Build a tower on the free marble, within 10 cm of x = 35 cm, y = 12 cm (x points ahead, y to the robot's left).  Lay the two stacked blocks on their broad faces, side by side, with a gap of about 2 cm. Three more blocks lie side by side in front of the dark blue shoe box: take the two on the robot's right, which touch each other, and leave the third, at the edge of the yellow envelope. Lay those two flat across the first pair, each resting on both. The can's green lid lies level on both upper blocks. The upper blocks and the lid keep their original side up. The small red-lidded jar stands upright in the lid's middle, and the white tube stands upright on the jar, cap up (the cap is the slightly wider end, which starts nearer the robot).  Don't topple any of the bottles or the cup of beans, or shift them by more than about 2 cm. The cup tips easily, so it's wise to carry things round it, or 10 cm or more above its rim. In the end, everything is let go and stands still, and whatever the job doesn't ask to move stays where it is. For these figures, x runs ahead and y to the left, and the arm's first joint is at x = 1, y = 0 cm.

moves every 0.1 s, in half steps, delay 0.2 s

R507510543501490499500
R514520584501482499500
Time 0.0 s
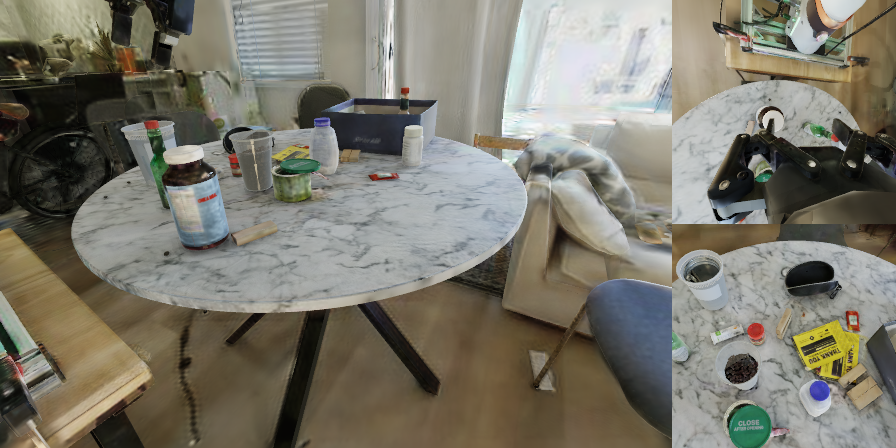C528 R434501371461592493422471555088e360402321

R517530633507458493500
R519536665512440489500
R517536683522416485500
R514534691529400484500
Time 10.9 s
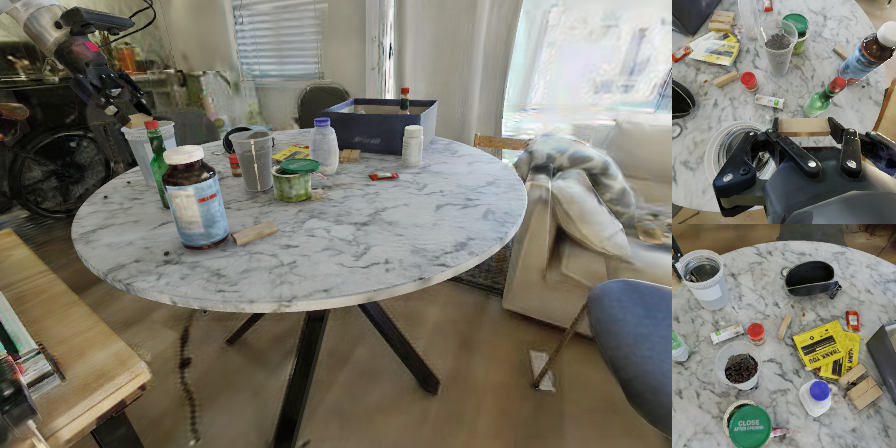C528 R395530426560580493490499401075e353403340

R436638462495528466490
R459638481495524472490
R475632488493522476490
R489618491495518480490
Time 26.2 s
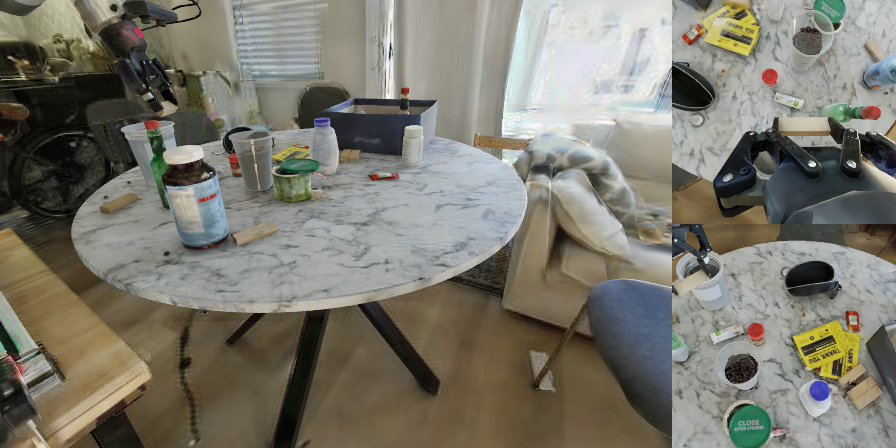C528 R404526439540592500500499400075e356403342

R386574410491538447490
R394588441493532457490
R400598468495526469490
R424610487495522480490
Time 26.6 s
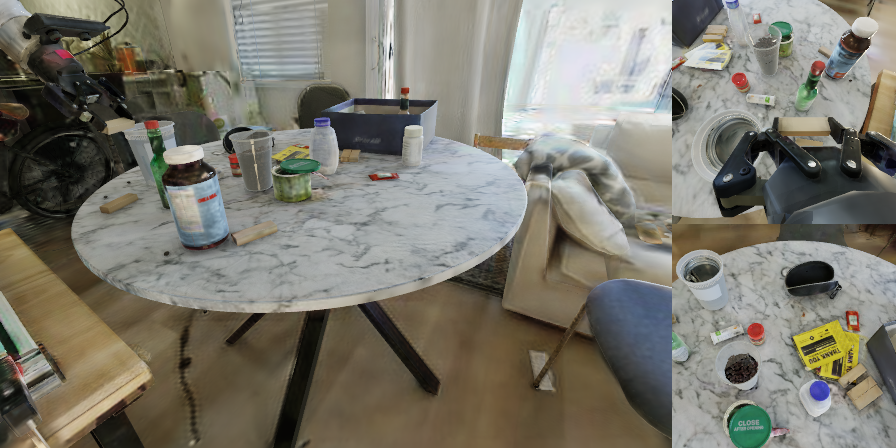C528 R388530423564576490485500401075e345403338

R441622490492520486490
R455630488489518486490
R462630484488516481490
R471616484491512481490
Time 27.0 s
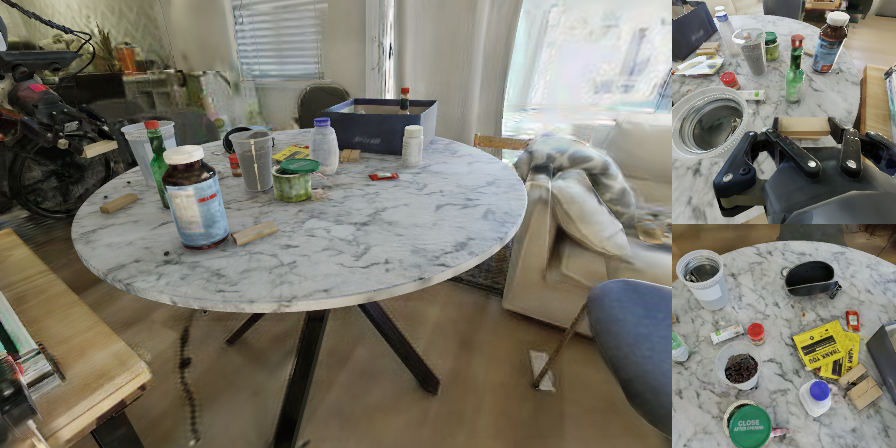C528 R376542420577561482475503403075e364410364

R479602487492508483490
R483586491497504491490
R487574495500500500490
R492550494
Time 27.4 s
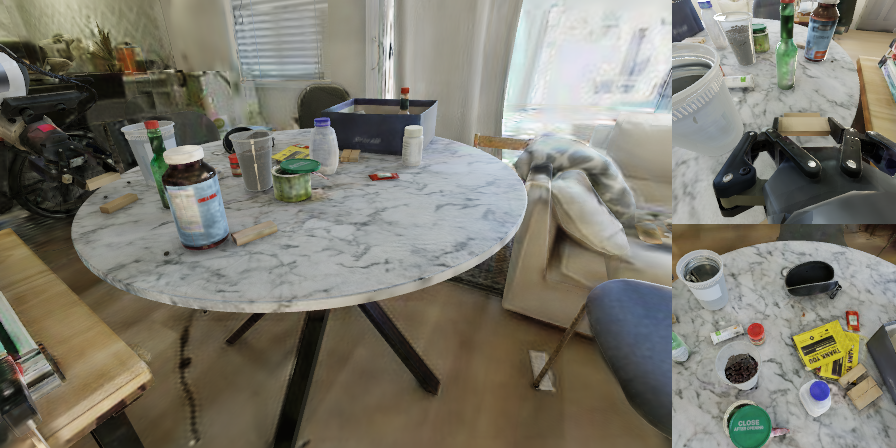C528 R373559418581553475469501405075e373426387

R496530493
R496510487
R498496483498498504490
R496492484
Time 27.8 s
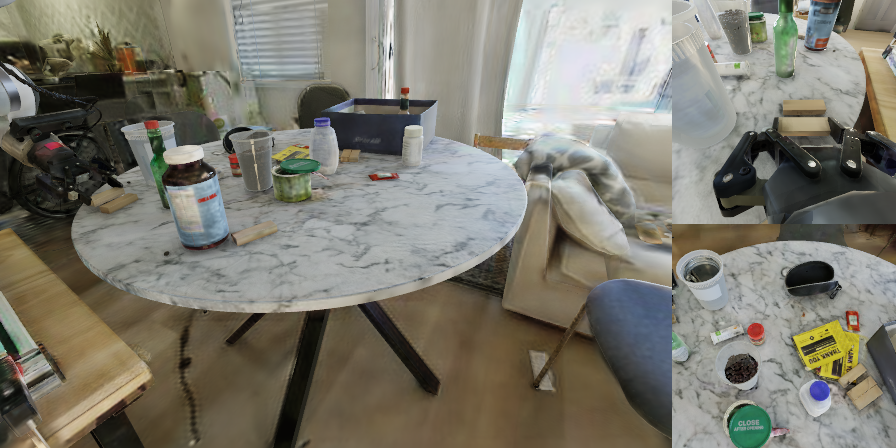C528 R372566418581553474468501405075e374433393

R496492484
R496492484
R496492484
R496492484
R496492484
R498504486
R499514490
R502516493
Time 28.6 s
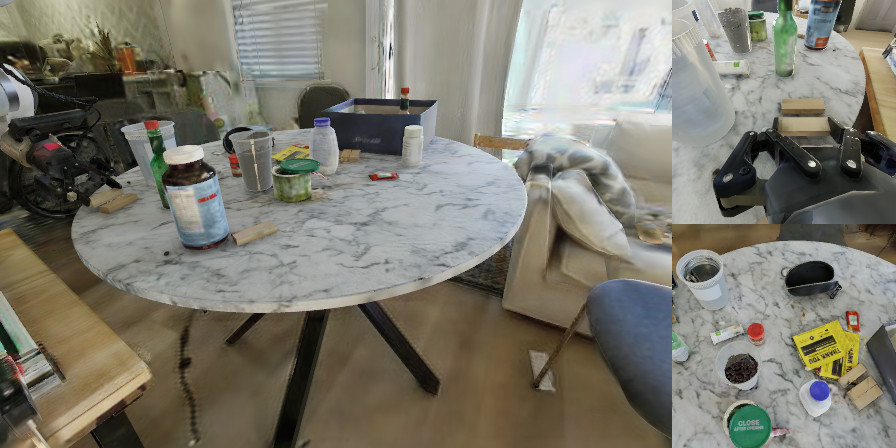C528 R371566417580554475469501405075e374433393

R502518496
R504514496
R504512496
R503512497
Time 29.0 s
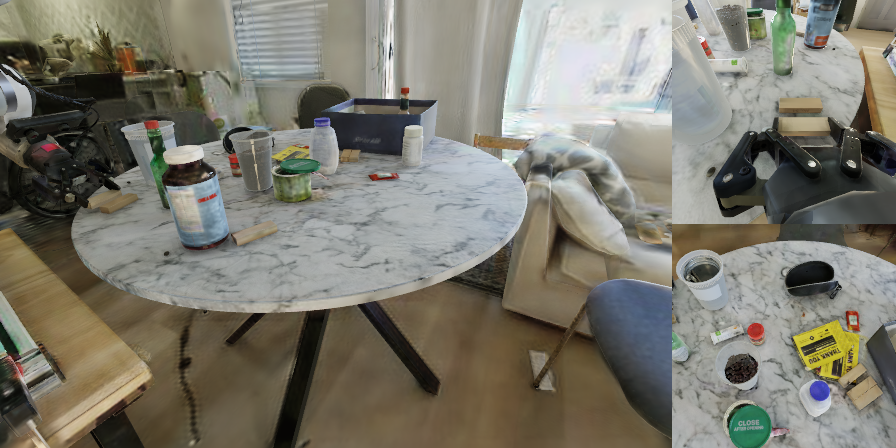C528 R371567416580554475470500405075e374433393

R503510497
R504510499
R504510499
R504510499
R503510497
R501508499
R500506500
R499506501
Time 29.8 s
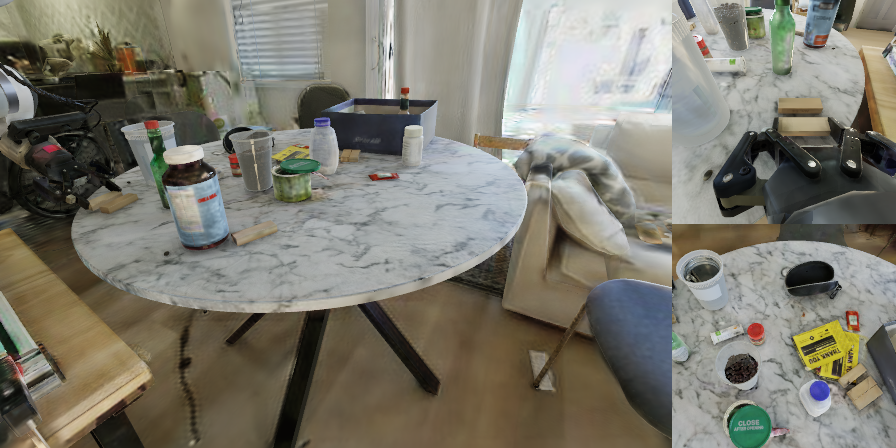C528 R372568416580555474469500405075e374433393

R497504503
R497504503
R497504503
R497504503
R497504503
R497504503
R497504503
R497504503
R497504503
R497504503
R497504503
R497504503
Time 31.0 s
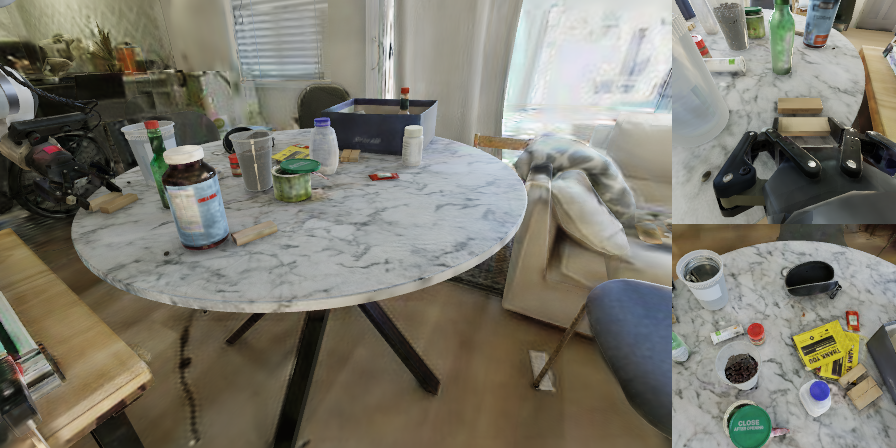C528 R372568416580554474469500405075e374433393

R497502503500500500514
R497502503500500500514
R497502503500500500514
R500498503500500500506
R503492503
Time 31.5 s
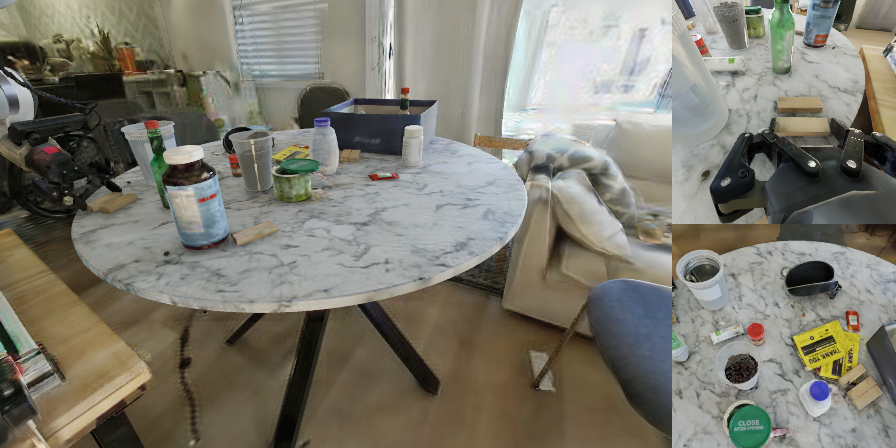C528 R371568415580554474470500405086e374433393

R504486504
R511440500
R517394495501496499500
R526346489
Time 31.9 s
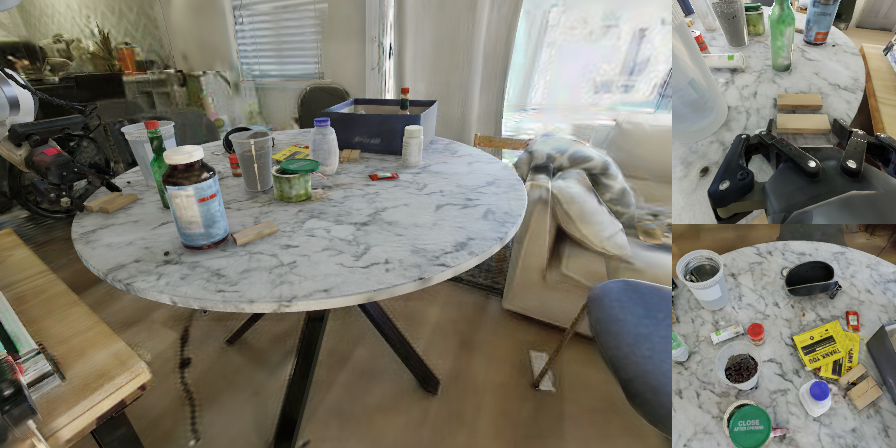C528 R371569416580555474470499405088e374433393

R537310481
R558298480499500496500
R577300482497504494500
R597340509496524504500
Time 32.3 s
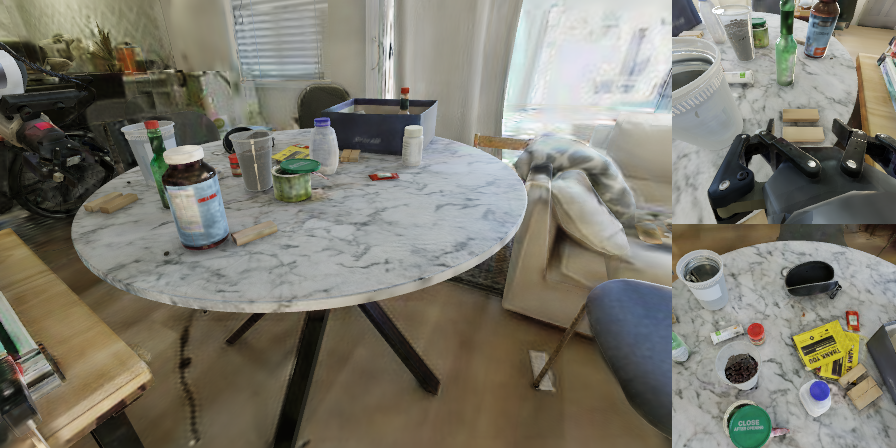C528 R371557418579557475470500405088e374425385

R612378537494542514500
R612424554498572516500
R603460565501594516500
R589484567500602514500
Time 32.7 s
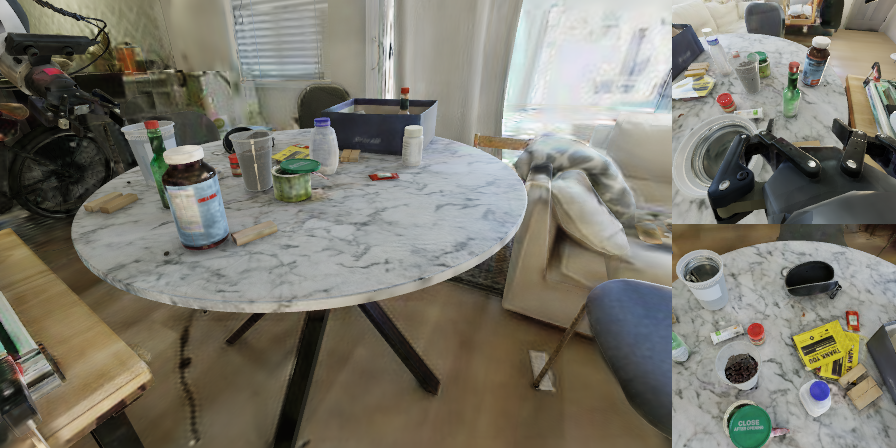C528 R382531422577556469462500407088e367410365

R575504572501600516500
R562514574502598514500e595608606
R552512575504596513500e578610594
R546504575507594513500
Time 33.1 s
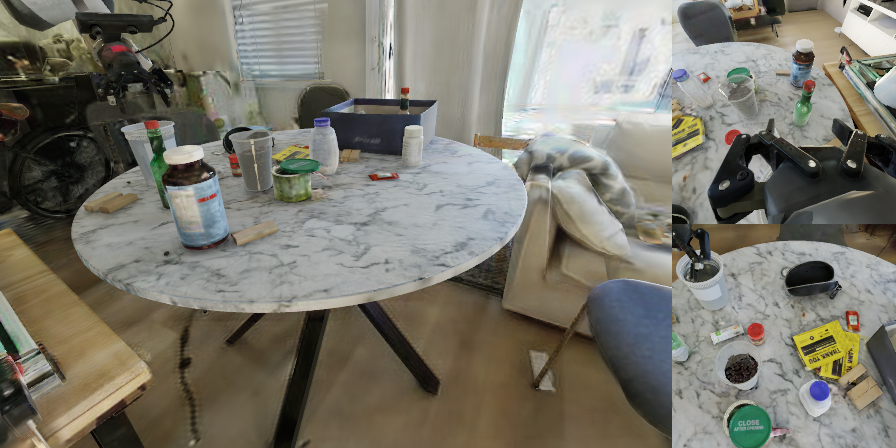C528 R402525434550562440422502437088e380418375

R543498577508594512500
R546496577511596509474
R549496578512598510474
R555498578514600509476
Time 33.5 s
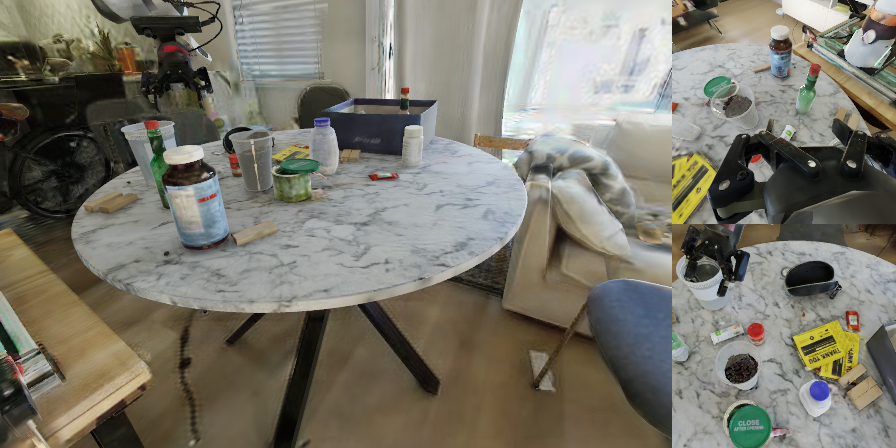C528 R411527442521567429404502474088e390431385

R558500578515604507486
R562498579515608505495
R566498581517612503500
R573496582517614500500
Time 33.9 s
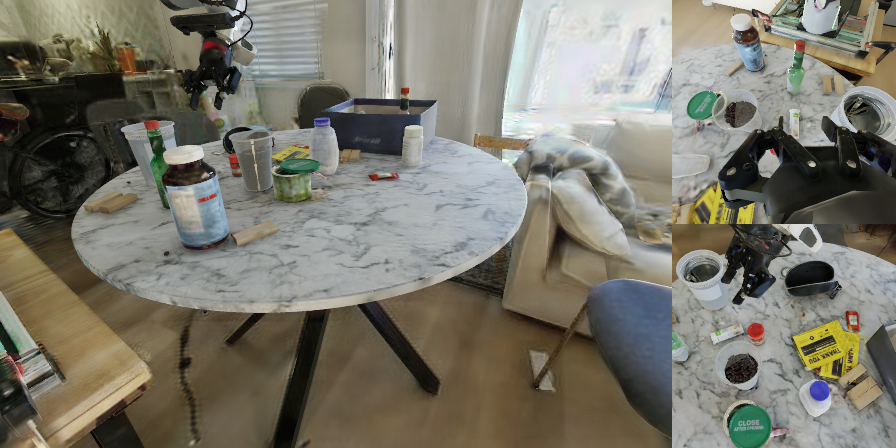C528 R421527453487574434403503522062e398445391

R576494582517616498500
R575490570513616493500
R574488560509616489500
R575488550505616487500
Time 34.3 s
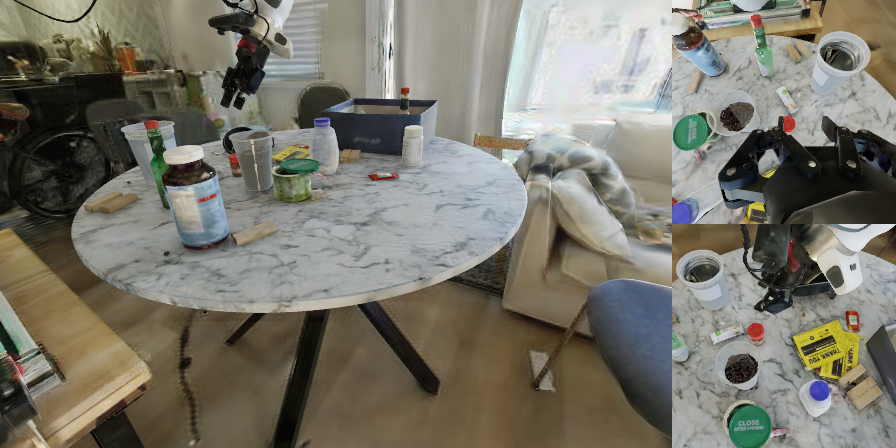C528 R433529464458580457430502571062e407458392

R573492541502616487500e516408432
R577492532499614487500e501398438
R580492523495614486500
R587490519493614484500
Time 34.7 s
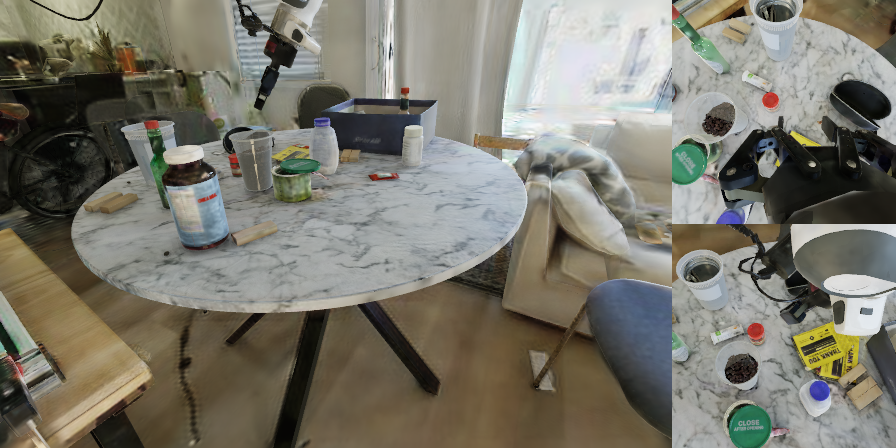C528 R449531477450587495491500600062e414456384

R592490515492616486500
R600494509492616488500
R605498505490616490500
R619510506490616493500
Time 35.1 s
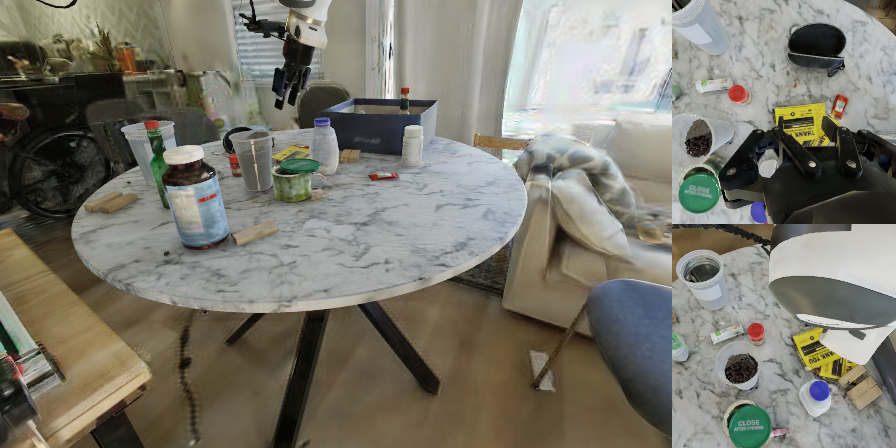C528 R466533484465592519548500588062e413449381

R630520509489614494500
R637540502490614496500
R647560498489614497500
R635584490490606498500
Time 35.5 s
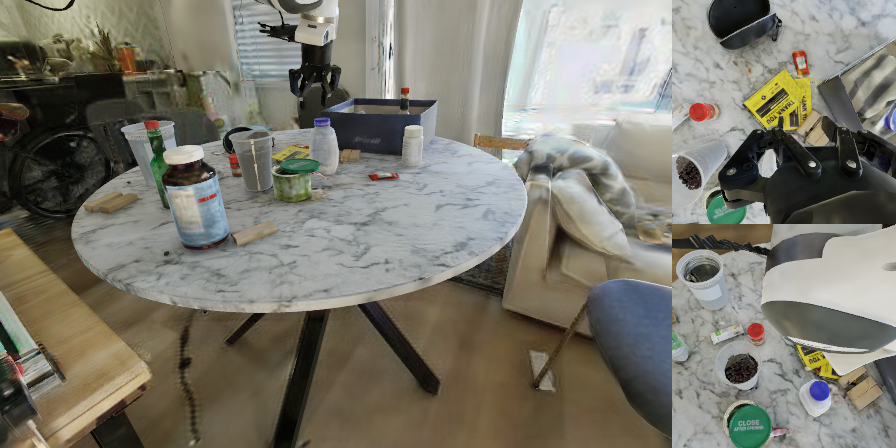C528 R485535485487595528589498547062e413449382

R622600486490598498500
R589606487494574500500
R564604486497552500500
R537584490501522501500
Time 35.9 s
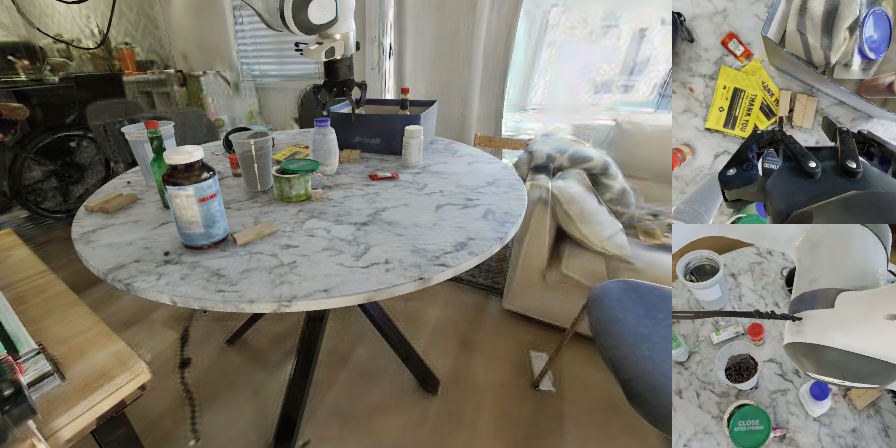C528 R504547483503597523600498496062e415462386

R523564492506502503500
R513536493506498503500
R510518490506498506500
R506502486504500507500
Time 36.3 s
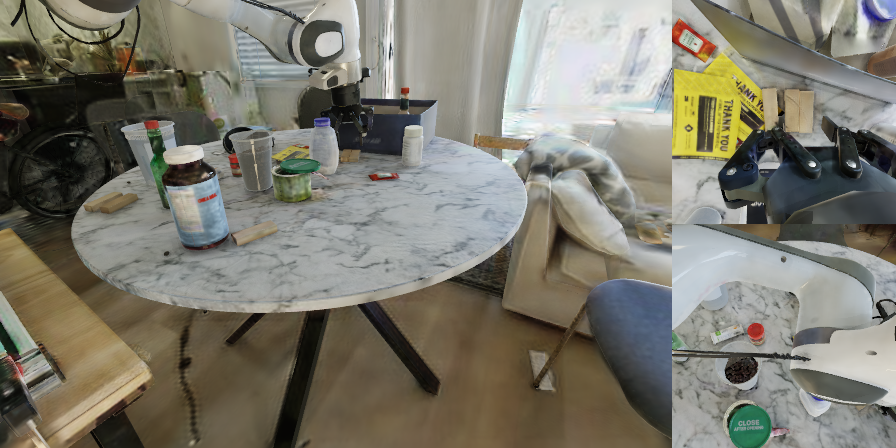C528 R508561482506598521599497483062e416474388

R502496484504500507500
R502494484504500507500
R502496484504500507500
R502496484504500507500
R502496484504500507500
R502496484504500507500
R502498484504500507500
R499498487504500507500
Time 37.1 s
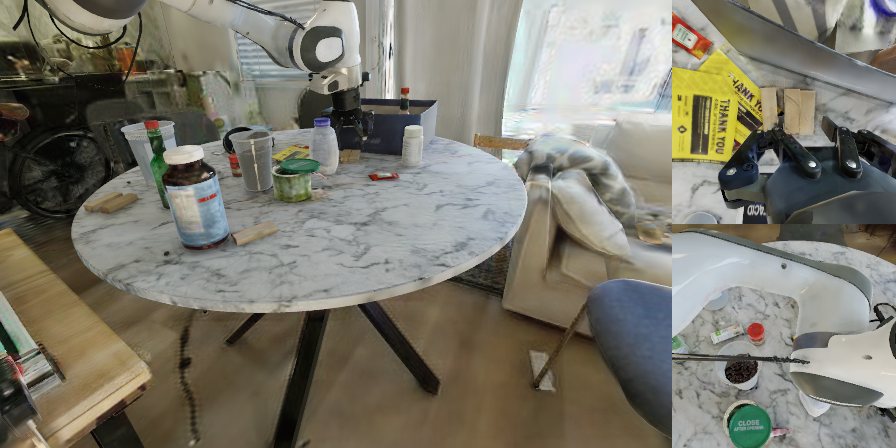C528 R508562481507598521599497484062e417476388

R495500491504500507500
R490498496503500506500
R489496500
R490496501
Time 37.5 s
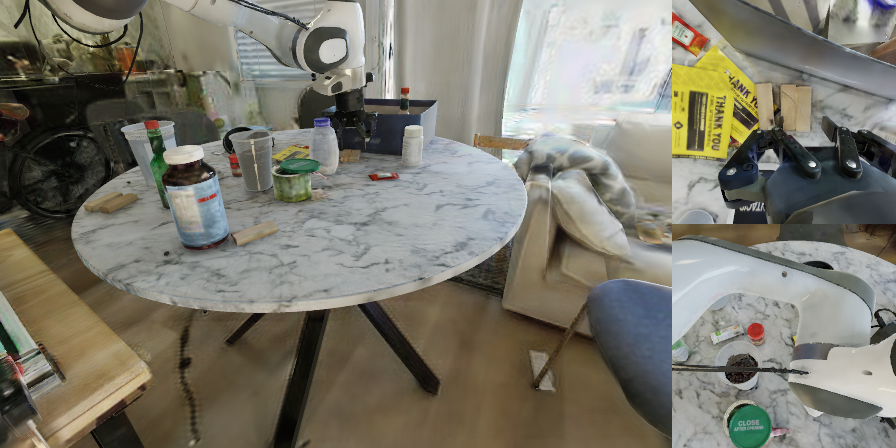C528 R509563479505597522599499484062e418476387

R491496503
R493498501
R497500500
hold
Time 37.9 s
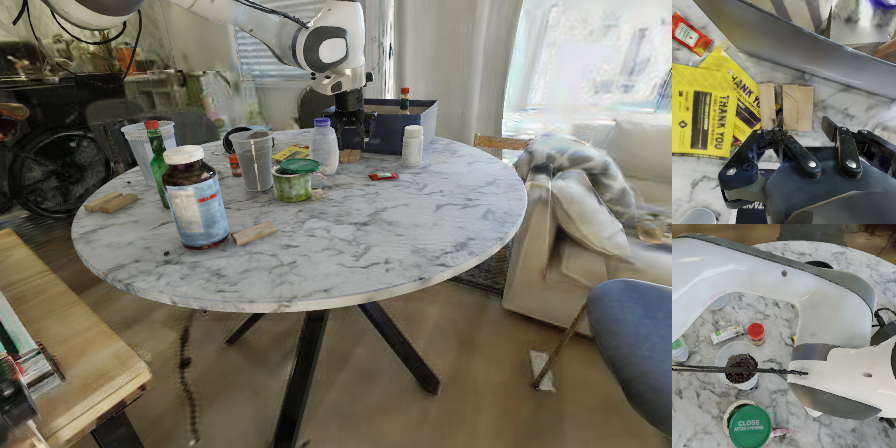C528 R508562479504597523599500484062e418475386

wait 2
R501510507499498499500
R503522511500494500500
R505528511501494499500
R508534512
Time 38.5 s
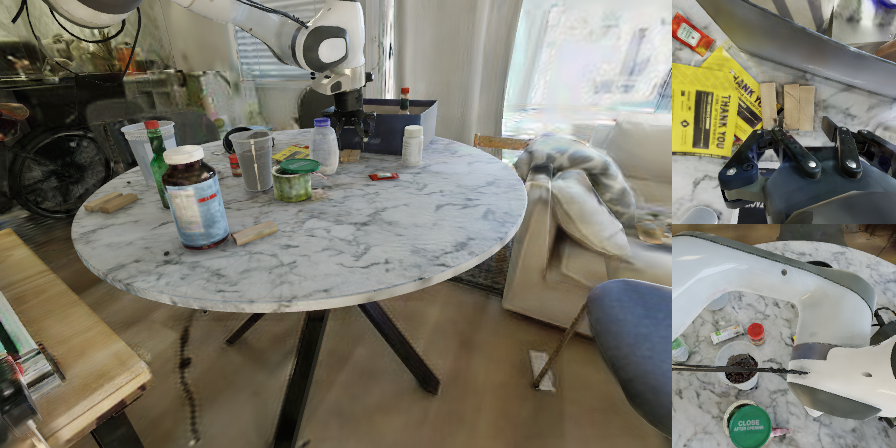C528 R508562479503597523599501484062e418475386

R511534509
R513532507501500499500
R515524507
R514518506
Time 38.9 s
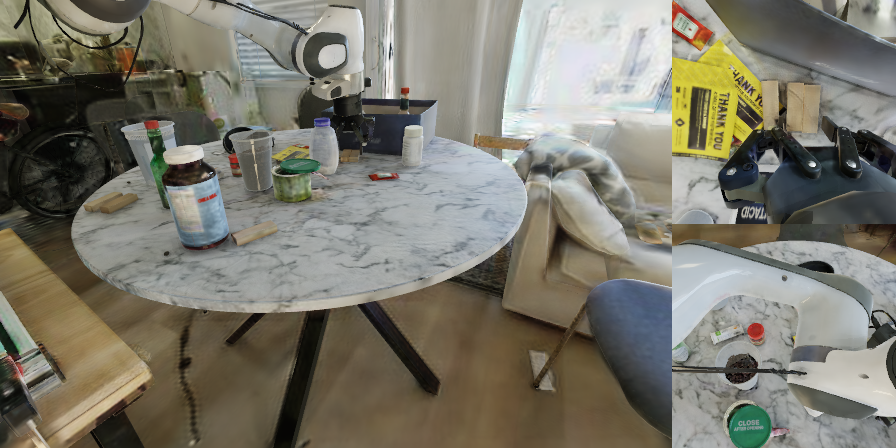C528 R507566480502598522599501486062e418477387

R514518503
R511518500
R510518499
R510520499
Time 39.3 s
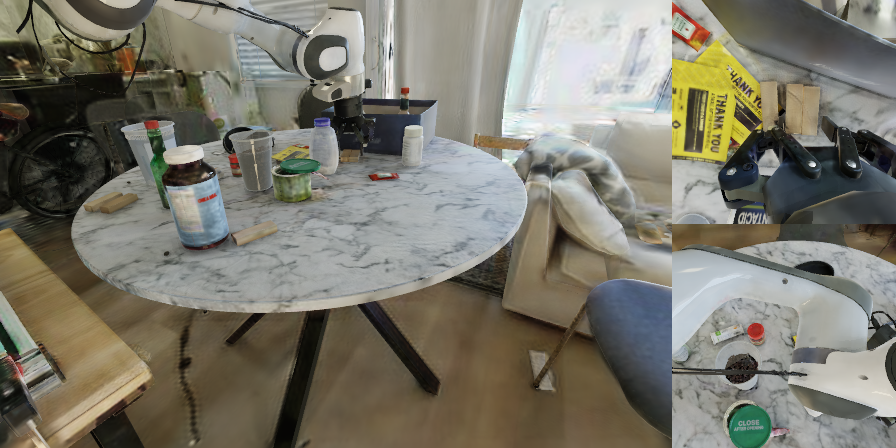C528 R508566480503597522599501486062e418479387

R510520499e503542497
R510520499
R510518499
R508518500
R508518500497500497471
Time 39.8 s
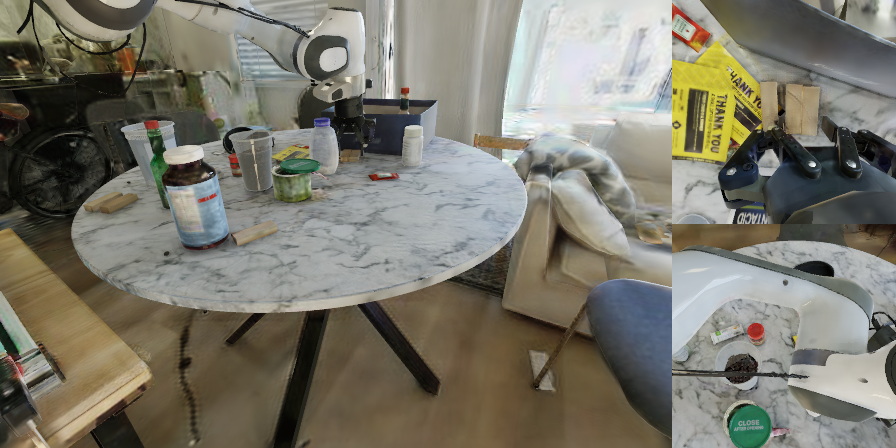C528 R508567480502597523599501486062e418479387

R507516499497500497471
R507516499497500497473
R506516500497500497483e501536499
R507514502497500497485
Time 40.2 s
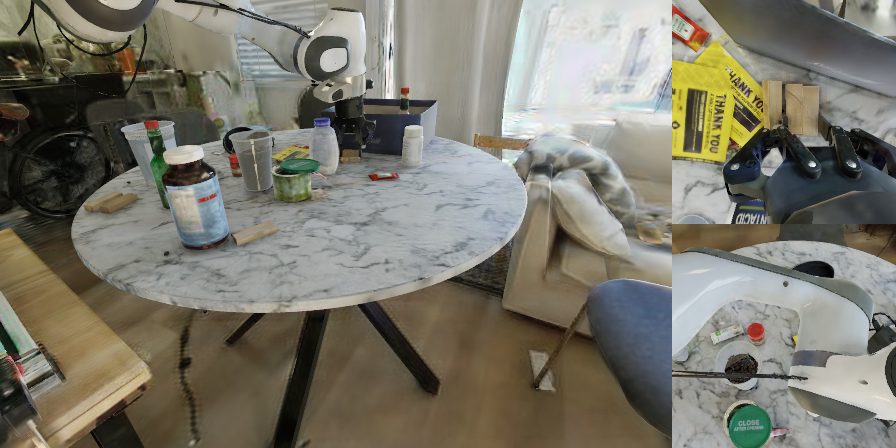C528 R508567480502597523599501486049e418479387

R506514500497500497485
R506514500497500497485
R507514499
R507514499
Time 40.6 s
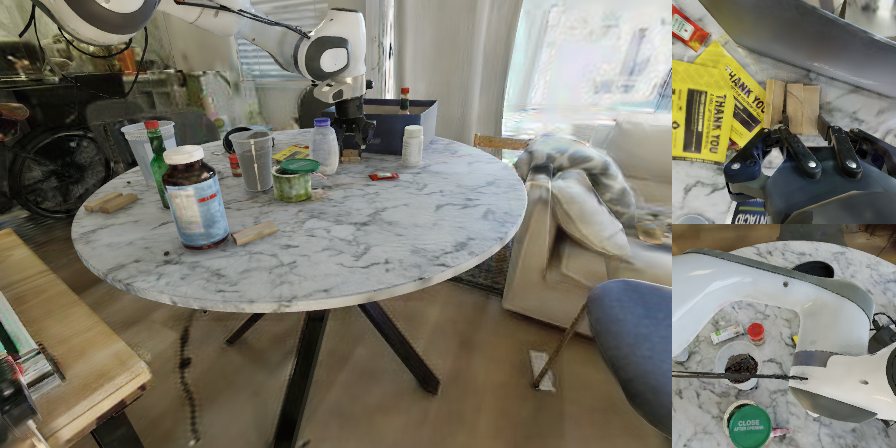C528 R508567480502597523599501486048e418480387

R507514499
R507514499
R507514499
R506514497
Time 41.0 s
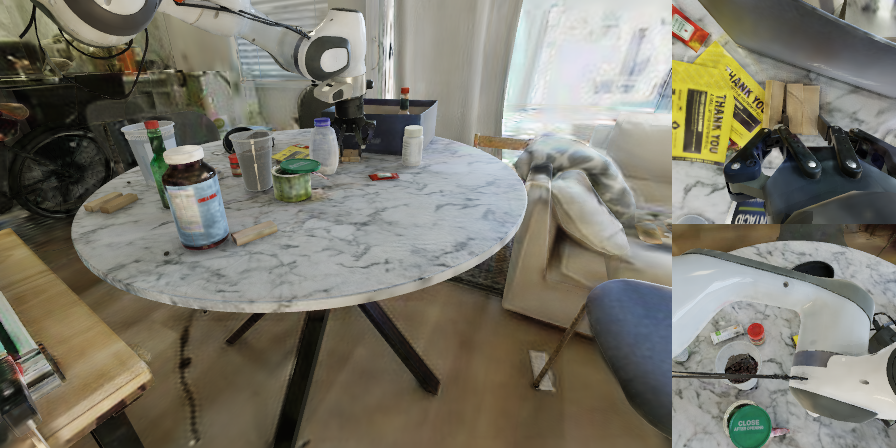C528 R508567480502597523599501486048e418481387

R506514497
R506514497
R495482491
R483450485494500500490
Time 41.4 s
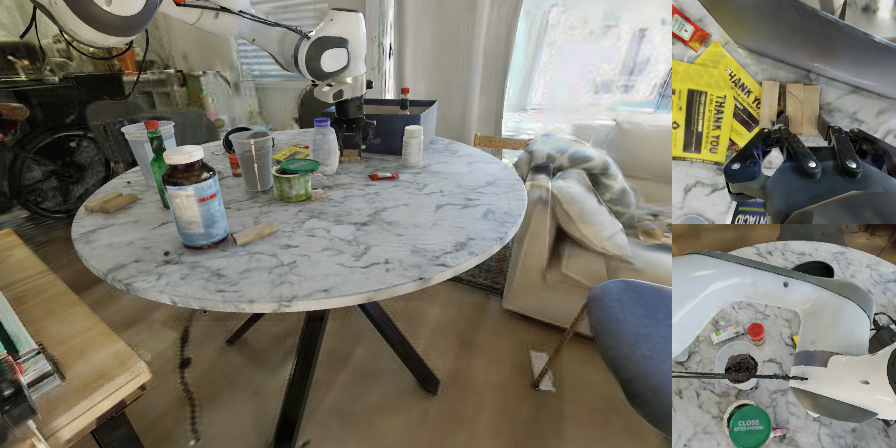C528 R508567480502597523599501486048e418480387

R462422475
R446394469
R422374461
R399366455497496497490
R367372445496486498490
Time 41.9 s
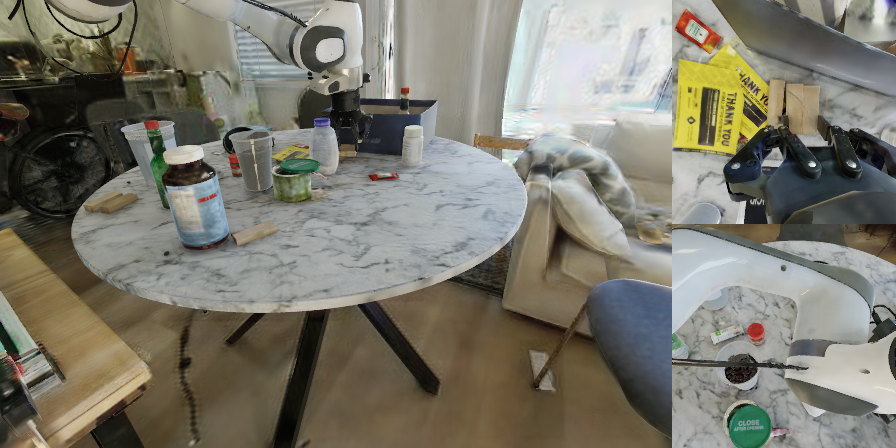C528 R505560480502597523599502486048e416469386

R339396430493478501490
R313426411491464503490
R299446399490454501490
R292458392490444501490
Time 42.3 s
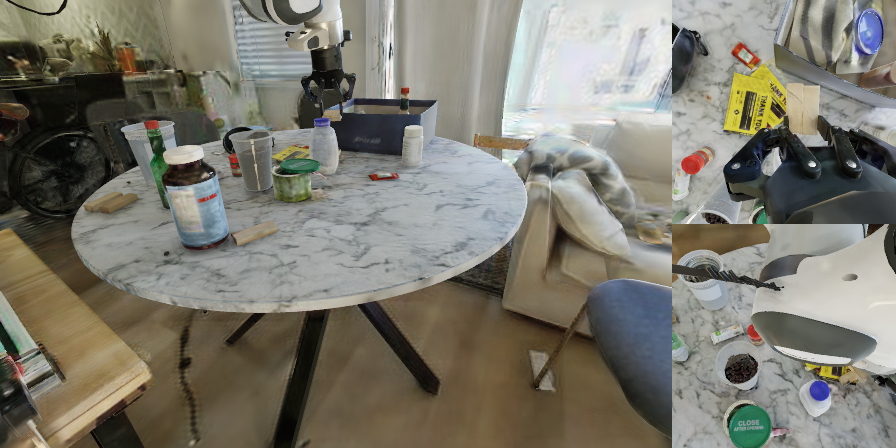C528 R493536481503597526600498493048e407444383

R293456390492436500490
R302444391496432498490
R316424397500428497490
R326422393503426494490
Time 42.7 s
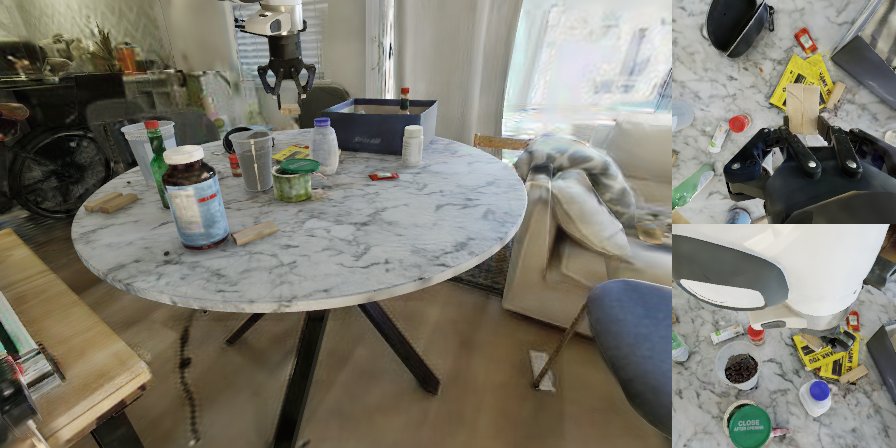C528 R465531470493597522598502521048e395424373

R330426388503426494490
R334440382506426494490
R335450379506426494490
R340464373506428494490
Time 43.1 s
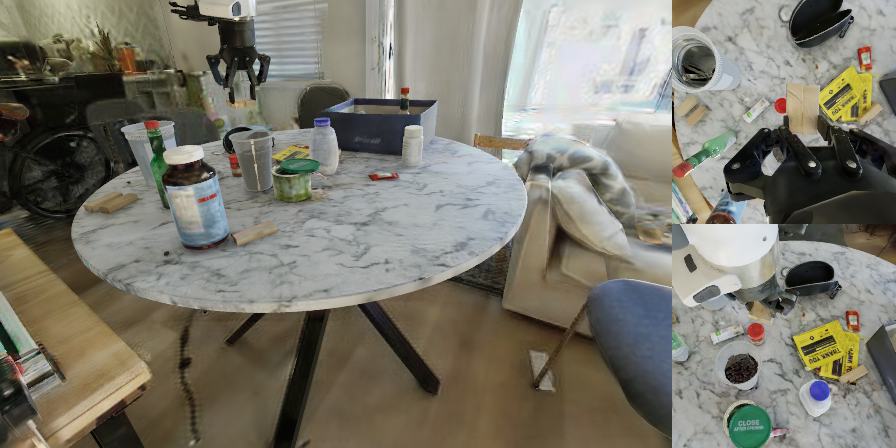C528 R440524457485597517583502556048e382411360

R345472372506430494490
R350484375507436493490
R353492381509442492490
R356510386507450490490
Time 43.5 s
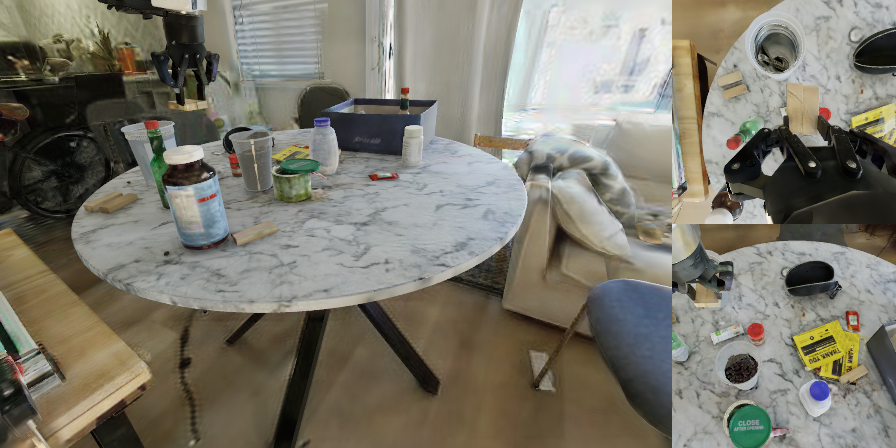C528 R416523440479597512557502582048e368404345

R360526393507456490490
R375558409506470492490e441502409
R391584424507482493490e469502444
R419614450506492494490
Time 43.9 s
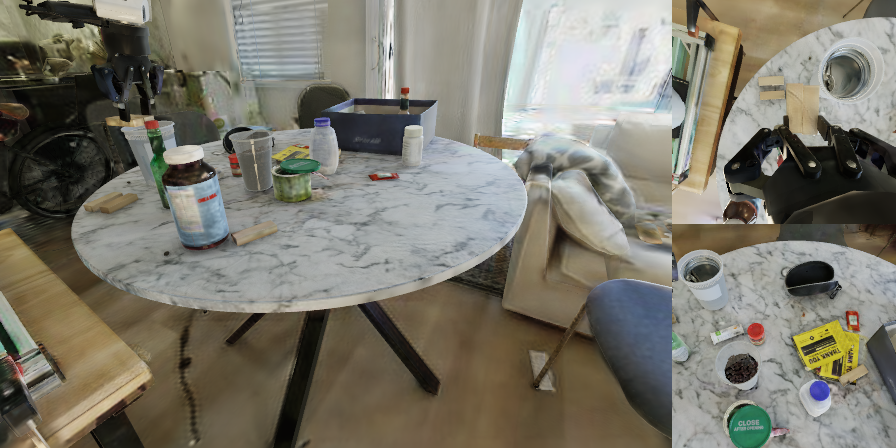C528 R393528422476597506534503594048e357402332

R443634472504500496490
R470626492503500494490
R488616508503500494490
R501588527
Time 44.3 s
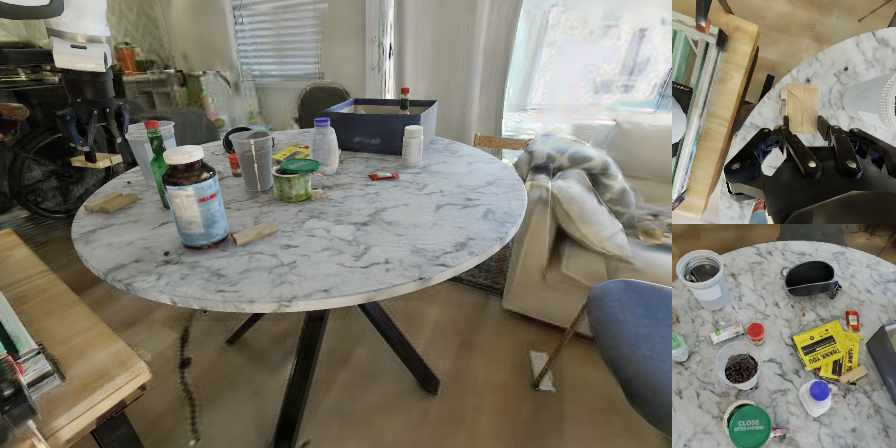C528 R379546411477597506530502595048e356402331

R506566538
R506538541506496497490
R506516544507496499490
R505496540506498497490
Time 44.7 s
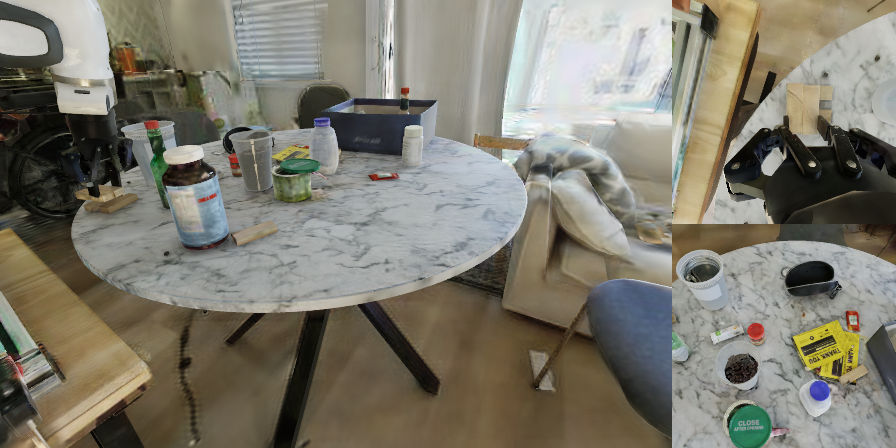C528 R378560408478597505531503595048e362403344

R505484534
R503480533506498497490
R503480533506498497490
R503480533506498497490
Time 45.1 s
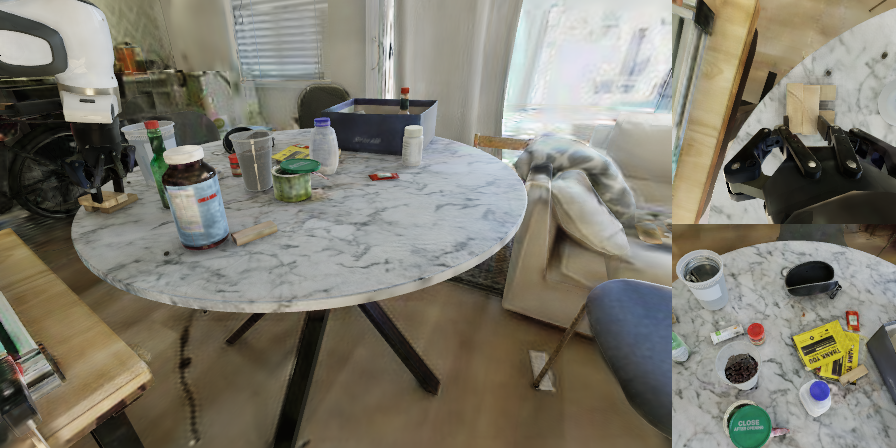C528 R378563409477597504531503595048e364404349

R503480533506498497490
R503480533506498497490
R504482530
R502496523
R500512514
R498518504
